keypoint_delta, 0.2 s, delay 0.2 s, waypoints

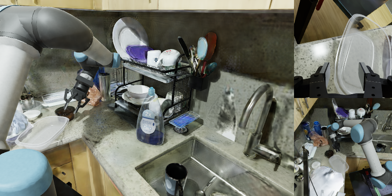R -375 447 839, -28 66 -70, -85 -50 -14, 40. Camera 552, 1 41 91, 100 -3 0

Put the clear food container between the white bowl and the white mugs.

R495513496502500499495495499
